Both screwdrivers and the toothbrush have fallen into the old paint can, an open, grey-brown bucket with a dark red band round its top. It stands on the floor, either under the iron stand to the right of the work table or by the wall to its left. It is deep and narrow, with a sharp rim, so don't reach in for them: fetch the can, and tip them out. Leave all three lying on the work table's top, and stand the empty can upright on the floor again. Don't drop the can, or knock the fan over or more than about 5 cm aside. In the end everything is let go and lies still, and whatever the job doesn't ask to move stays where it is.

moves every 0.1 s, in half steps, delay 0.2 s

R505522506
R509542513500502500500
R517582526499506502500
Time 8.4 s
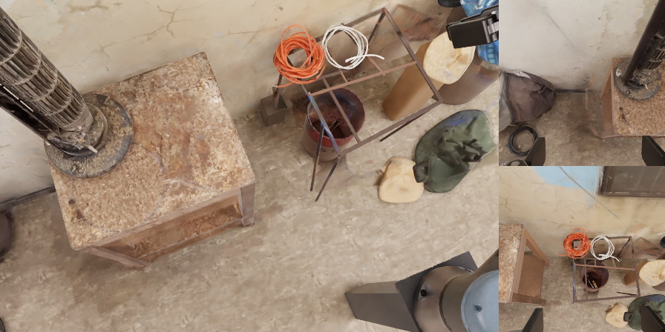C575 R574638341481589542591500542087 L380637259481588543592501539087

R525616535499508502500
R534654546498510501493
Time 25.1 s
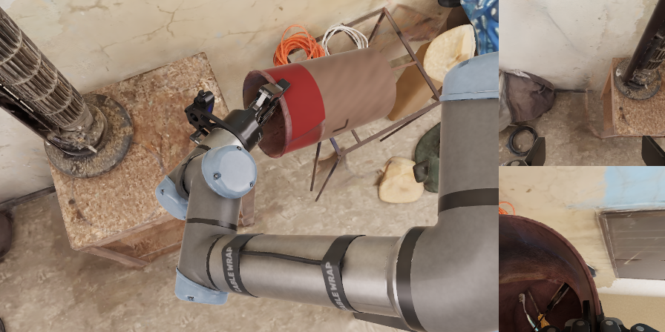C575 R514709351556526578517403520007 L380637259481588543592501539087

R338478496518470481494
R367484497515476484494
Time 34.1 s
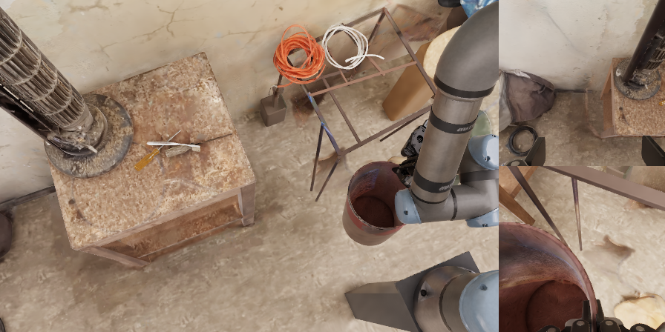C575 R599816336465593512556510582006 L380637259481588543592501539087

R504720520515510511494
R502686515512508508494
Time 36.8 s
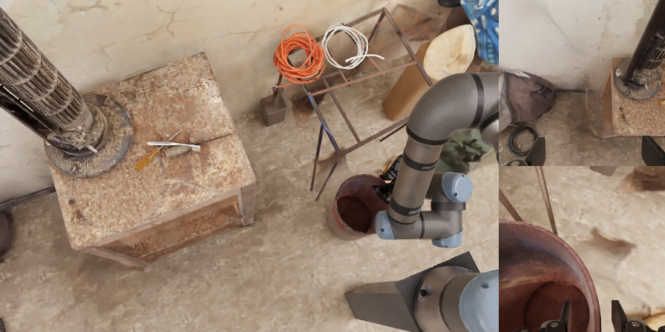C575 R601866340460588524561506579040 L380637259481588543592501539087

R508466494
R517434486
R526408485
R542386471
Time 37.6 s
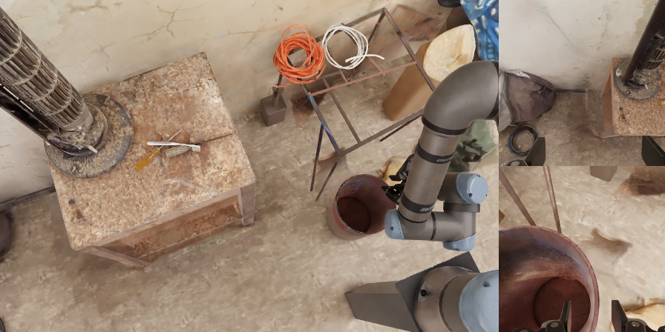C575 R605853336460588524561507579040 L380637259481588543592501539087

R548416465
R532444476
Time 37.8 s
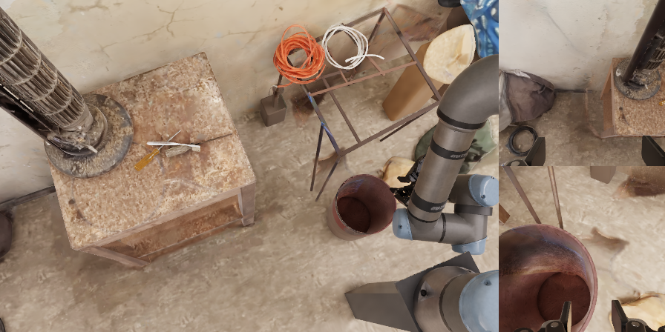C575 R609845333460588524561507579040 L380637259481588543592501539087

R521464486
R511480493
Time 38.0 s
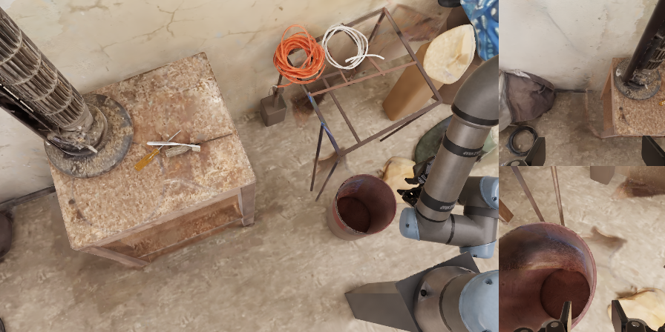C575 R612840330460588524561507579040 L380637259481588543592501539087

R505490497
R502496501
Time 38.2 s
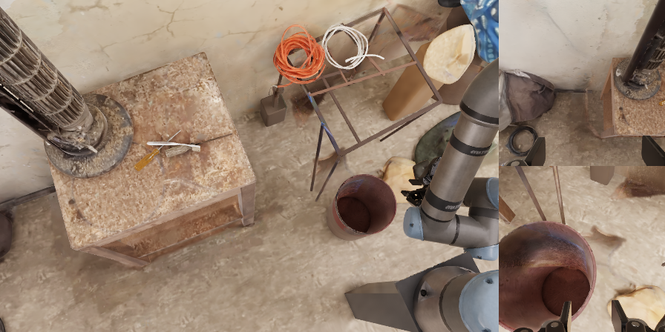C575 R614837329460588524561507579040 L380637259481588543592501539087

R502498501
hold
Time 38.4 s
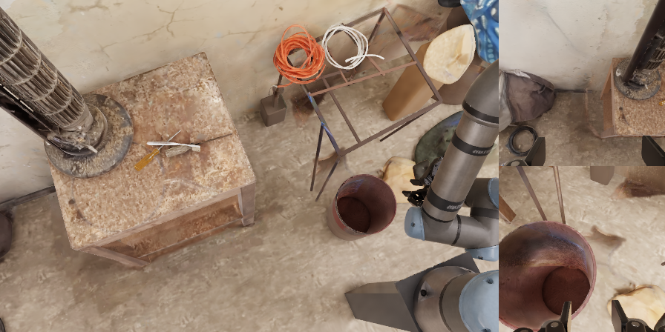C575 R614837329460588524561507579040 L380637259481588543592501539087

hold
hold
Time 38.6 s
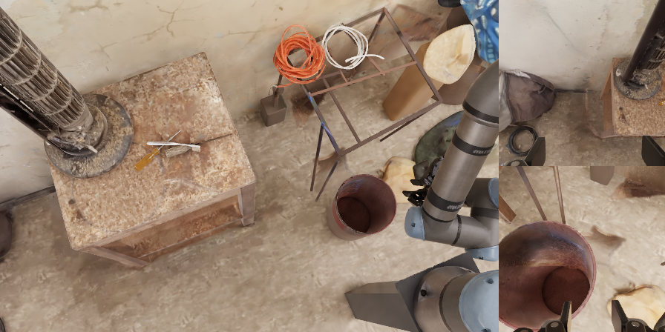C575 R614837329460588524561506579040 L380637259481588543592501539087

hold
hold
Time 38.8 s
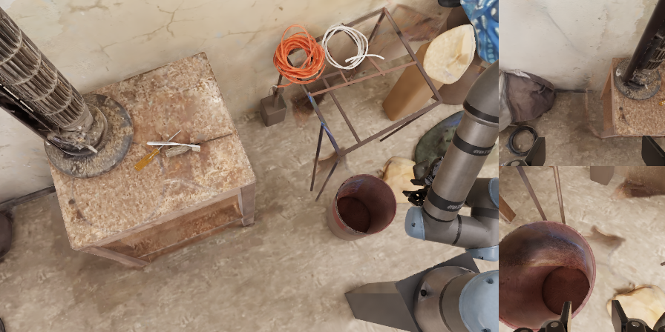C575 R615836329460588524561506579040 L380637259481588543592501539087

hold
hold
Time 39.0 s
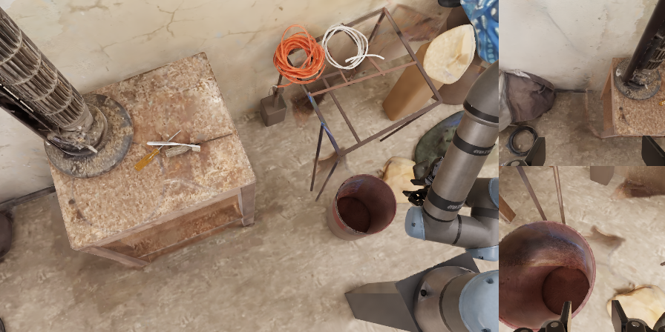C575 R615836329460588524561506579040 L380637259481588543592501539087

hold
hold
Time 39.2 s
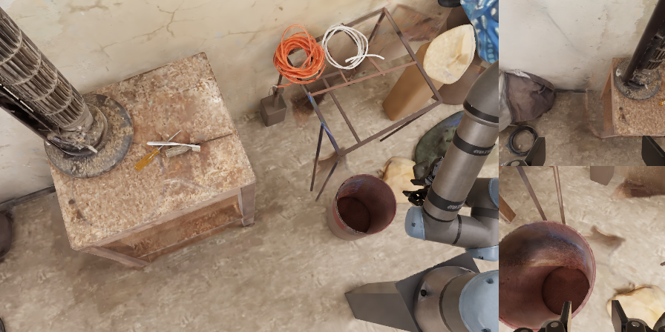C575 R615836329460588524561506579040 L380637259481588543592501539087

hold
hold
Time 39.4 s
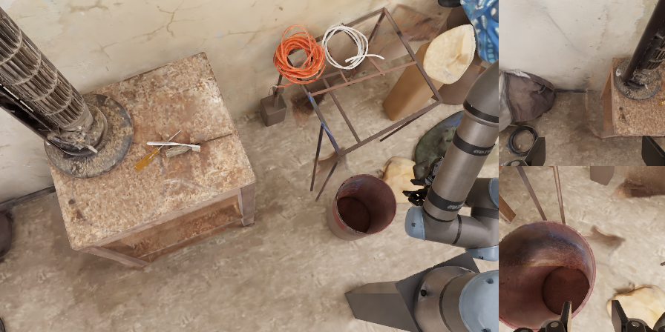C575 R615836329460588524561506579040 L380637259481588543592501539087

hold
hold
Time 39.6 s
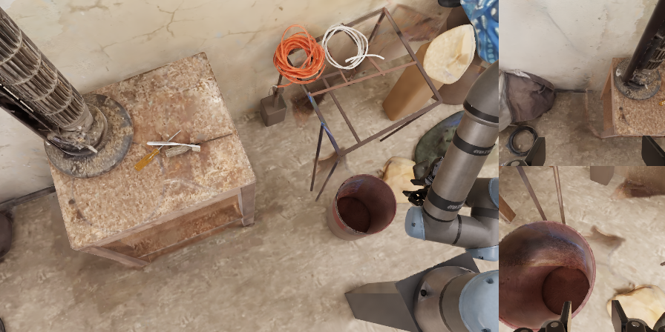C575 R615836329460588524561506579040 L380637259481588543592501539087

done
